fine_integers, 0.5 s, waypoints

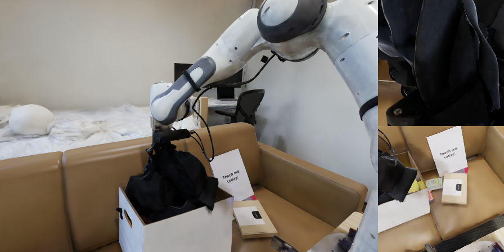R 645 173 366, 1 2 -100, -5 100 2, 19. Camera -10 466 747, 81 -53 -27, -54 -84 3
64517,17316,36595,-748,31269,242,1875

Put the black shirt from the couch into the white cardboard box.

60430,16315,32426,-832,31091,-20,42
